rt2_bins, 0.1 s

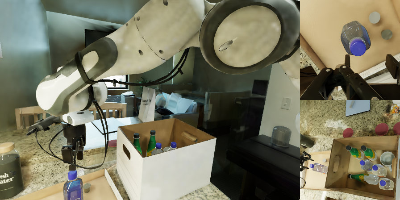R 537 471 210, 0 0 -100, 91 -42 0, 60. Camera -7 479 549, 86 -48 -19, -48 -87 4

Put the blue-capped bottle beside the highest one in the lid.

0 129 112 140 128 128 127 82
